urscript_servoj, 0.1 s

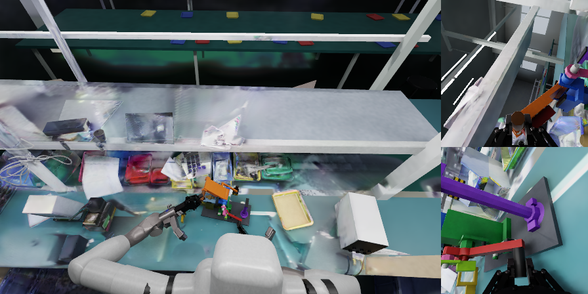R joints 10 47 -81 -113 92 -48 -18, 335 -51 34, 86 40 -33, -10 -50 -86, 17. L joints -49 73 91 -100 33 -33 53, 390 148 268, 42 -87 27, -8 -33 -94, 16. Camera -52 57 1192, 63 0 -77, 2 -100 1
servoj([0.1798, 0.8232, -1.4108, -1.9727, 1.6020, -0.8336, -0.3181]) # right
rq_move(195) # right
servoj([-0.8639, 1.2823, 1.5872, -1.7450, 0.5694, -0.5770, 0.9214]) # left
rq_move(195) # left

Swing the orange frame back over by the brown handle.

servoj([0.1822, 0.8210, -1.4097, -1.9709, 1.6056, -0.8287, -0.3116]) # right
rq_move(255) # right
servoj([-0.8161, 1.3105, 1.4684, -1.8839, 0.5005, -0.5194, 0.7926]) # left
rq_move(255) # left
